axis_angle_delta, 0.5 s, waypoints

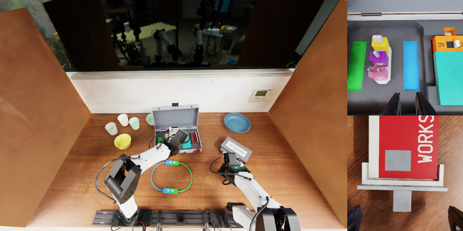R 208 -293 38, 28 -25 -93, -66 -75 1, 75. L 388 41 132, 69 5 -72, 8 -100 1, 15. Camera -75 20 878, 68 2 -74, 1 -100 -2

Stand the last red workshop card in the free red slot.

right position: -0.1 -0.1 0.2; rotation: 0.08 -0.54 -0.84 0.9; gripper: 7.8
left position: 0.0 0.0 0.0; rotation: -0.21 0.73 -0.65 0.1; gripper: 1.4
